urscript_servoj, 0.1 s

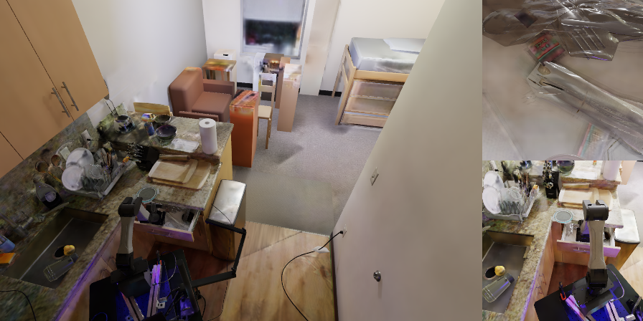R joints -25 141 59 28 8 7, 382 -201 -82, 48 -38 -79, -58 -82 4, 51. Camera -786 -352 1499, 67 -29 -68, -40 -92 0
servoj([-0.4430, 2.4540, 1.0313, 0.4947, 0.1314, 0.1165])
rq_move(78)

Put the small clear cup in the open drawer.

servoj([-0.4508, 2.4990, 1.0711, 0.5969, 0.1154, 0.1220])
rq_move(116)
